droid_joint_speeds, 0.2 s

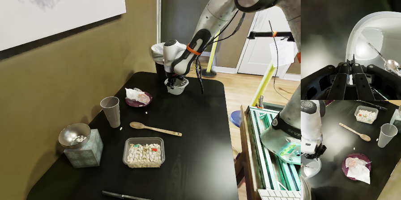R joints -26 39 -1 -109 -28 151 6, 556 -317 78, -3 -24 -97, -17 -95 24, 4. Camera 350 561 641, 32 -73 -60, -93 -38 -4

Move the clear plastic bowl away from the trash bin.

[0.04, -0.04, 0.00, -0.03, 0.00, -0.02, 0.04, 1.00]
